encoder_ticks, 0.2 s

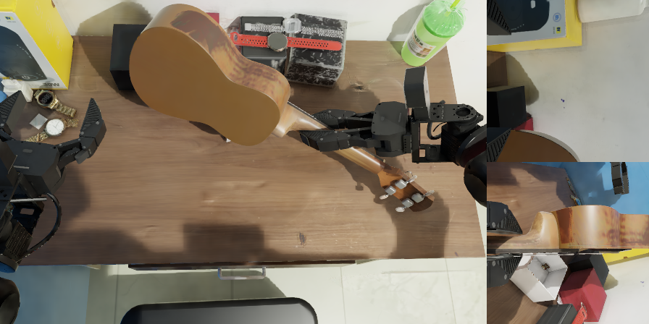R joints -17 -65 20 -110 -59 36 48, 451 -164 135, 19 86 -48, 88 -36 -30, 26. L joints 11 19 19 -152 36 62 7, 484 259 225, 96 -11 -27, -11 -99 -1, 108. Camera 158 10 867, 30 -6 -95, -3 -100 6
1850,1312,2272,800,1376,2463,2595,26,2168,2269,2269,316,2457,2756,2127,108

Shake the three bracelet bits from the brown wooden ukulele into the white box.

1781,1354,2298,869,1341,2550,2645,0,2168,2269,2269,316,2457,2756,2127,108
